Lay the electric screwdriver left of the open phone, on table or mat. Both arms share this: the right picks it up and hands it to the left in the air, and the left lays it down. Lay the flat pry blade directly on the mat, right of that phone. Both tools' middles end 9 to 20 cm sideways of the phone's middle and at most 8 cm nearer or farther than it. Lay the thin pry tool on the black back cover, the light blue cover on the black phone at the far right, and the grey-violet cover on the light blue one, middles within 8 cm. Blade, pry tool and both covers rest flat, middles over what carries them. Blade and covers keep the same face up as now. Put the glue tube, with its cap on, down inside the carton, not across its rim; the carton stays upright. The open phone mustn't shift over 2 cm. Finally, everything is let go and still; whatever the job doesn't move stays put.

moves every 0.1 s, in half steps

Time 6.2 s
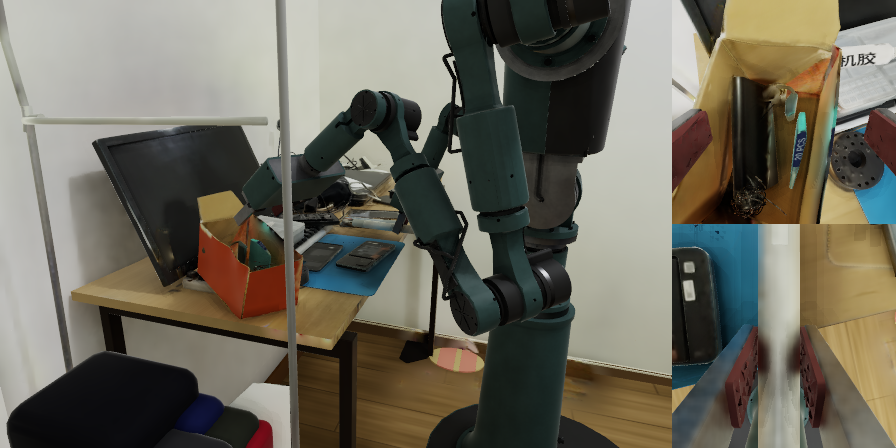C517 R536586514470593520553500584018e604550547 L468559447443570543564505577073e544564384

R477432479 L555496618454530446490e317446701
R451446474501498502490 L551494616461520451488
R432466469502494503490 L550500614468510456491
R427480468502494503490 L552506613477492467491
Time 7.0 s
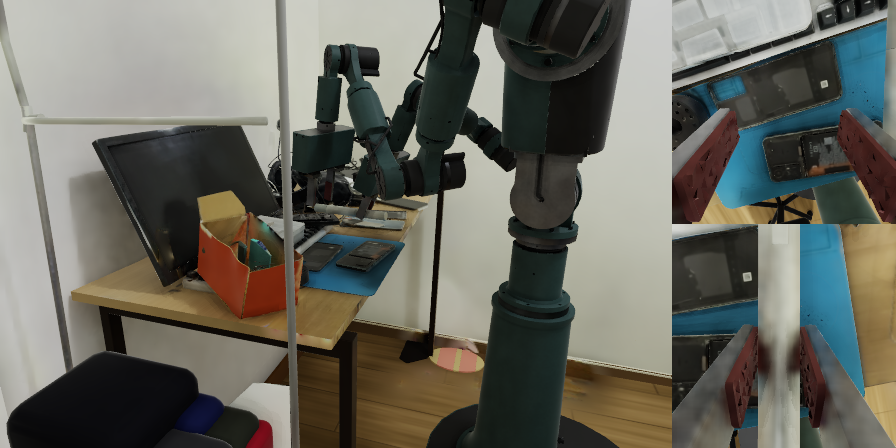C517 R514575504466592520549499587018e589535536 L492565496492599507558499581046e528540442

R496498497 L550518602485476481494
L536512574490484487495
L525504548495492491500
L510504522497496495500
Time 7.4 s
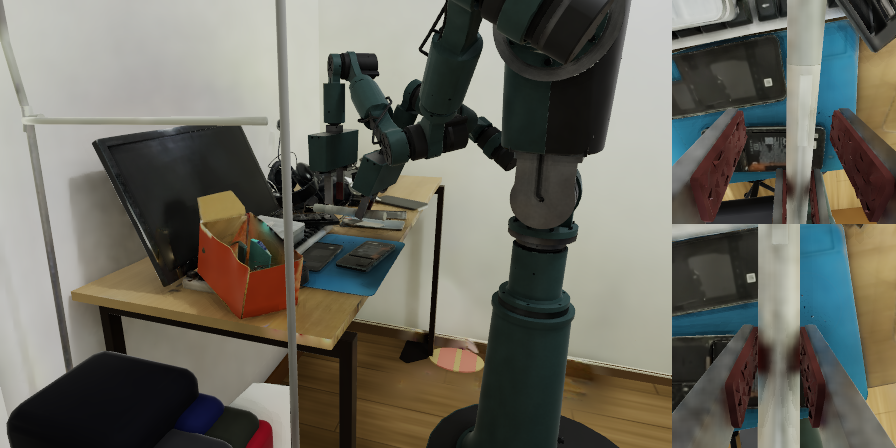C517 R513575503466592519549500587018e588535536 L499568510500600499548501588041e531528452

L501498506
hold
hold
L502518503
L504536507498502501500
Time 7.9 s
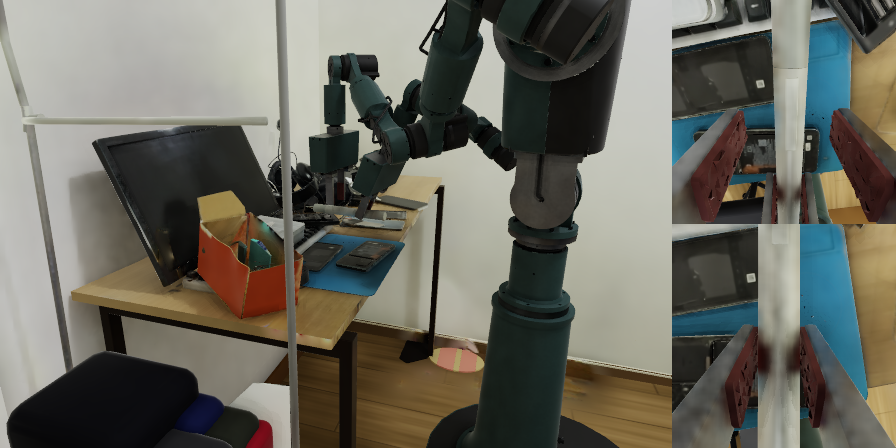C517 R513575503466592519549500587018e588535536 L499570511501600500549500587041e531528453

L505540504
L501540502
L500524500500500500468
L501506497500500500468
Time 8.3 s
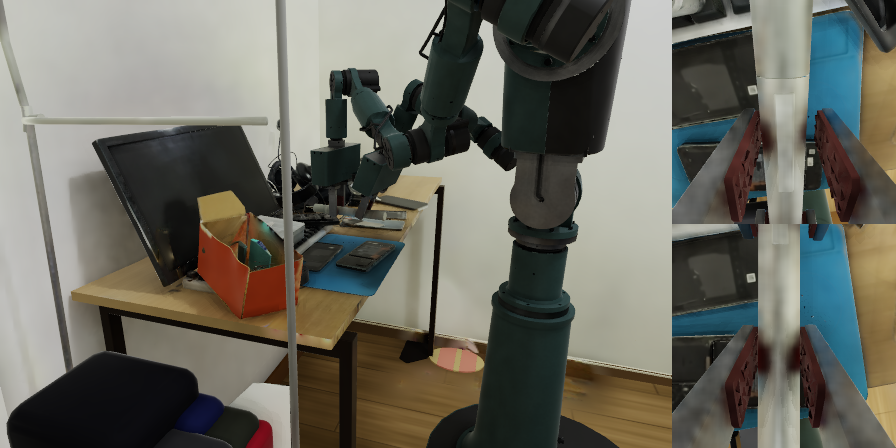C517 R513575503466592520549499587018e588535536 L500576512500600499549501587022e532530451

L500500500500500500484
L500500500500500500491
L500500500500500500491
L500500500500500500491
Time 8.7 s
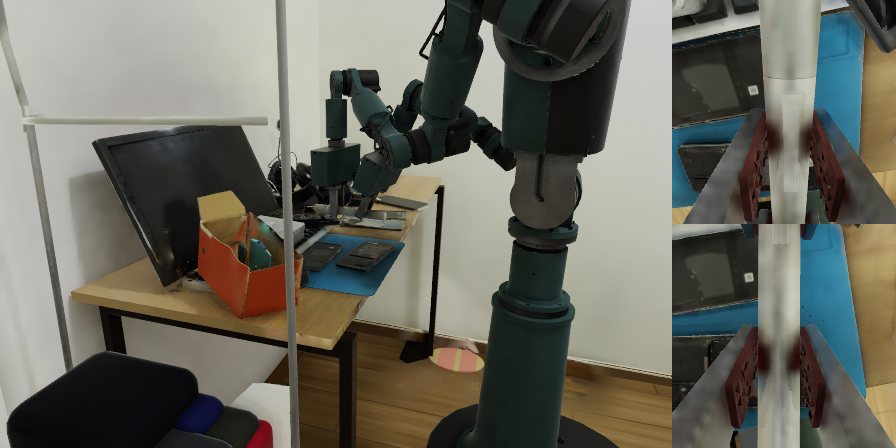C517 R514575504466592520549499587018e588535536 L500577512500600499549501587018e532530451

hold
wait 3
R500500500500500500524
R499500498500500500524
R500500500500500500513
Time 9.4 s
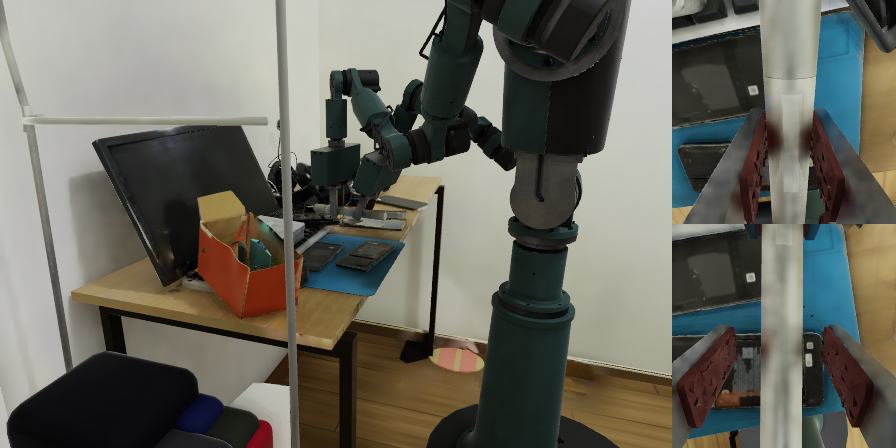C517 R513575503466592519549499587042e588535536 L500577512500600499549501587018e532530451

hold
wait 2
R507484501
R516466500
R530462534
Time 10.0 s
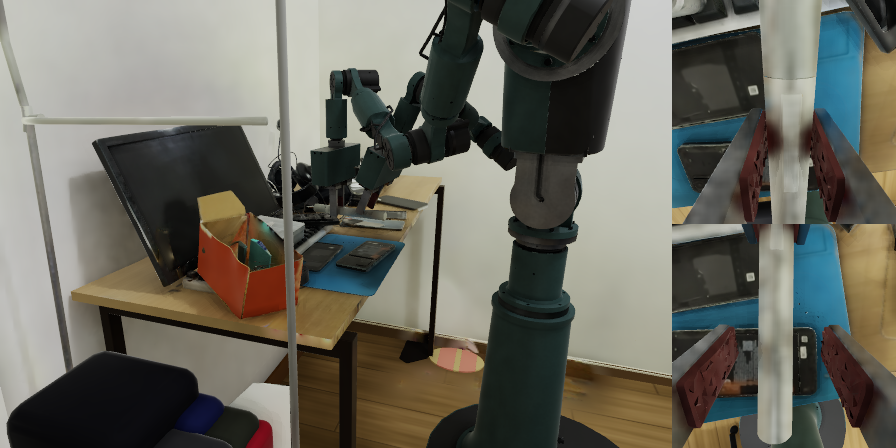C517 R516570504466592519548500588042e589536538 L500577512500600499549501587018e532531451

R543462565
R541480594 L500502479500508500490
R534496609 L503504460500516500490
R518506618500512500500 L504508422500530500490
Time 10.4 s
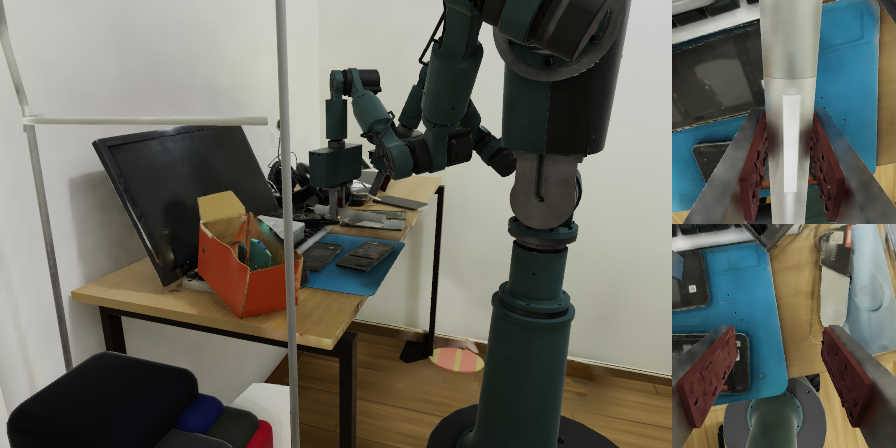C517 R524566525466592520550500587042e593542551 L500576505500600500558500581018e532536447

R505508619501522502500 L506510391502544499490
R490510613501526502507e516514541 L508518379500550500490
R481512605501528502507e509506532 L506520375500552500490
R484508573501520502500 L505524374497548499490
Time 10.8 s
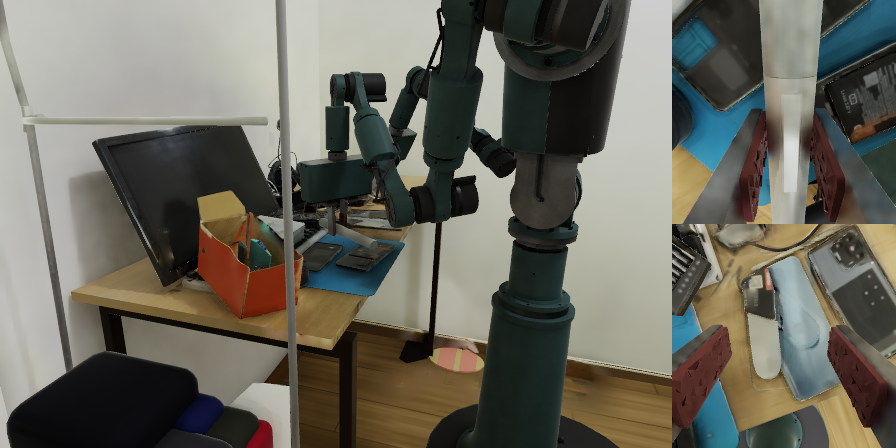C517 R522569548469591526565500576048e595545560 L501579479500600501584500554018e531551428

R490504547501512502500 L506528375498546501490
R496502521500506500500 L505530382500548500490
L506532387497548499490
L504544429498526501490
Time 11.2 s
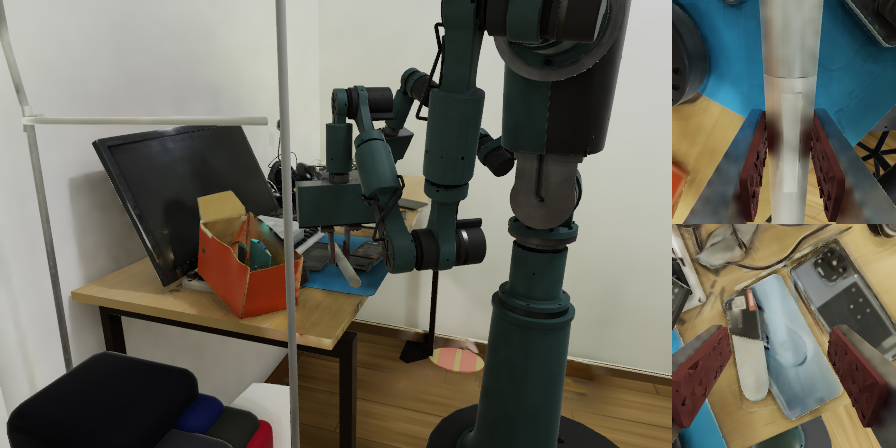C517 R521569552470591528568500574048e595544562 L501586456499600500597500522018e529560407

L501558469500506500490
L500544488
L502528495
L500512500
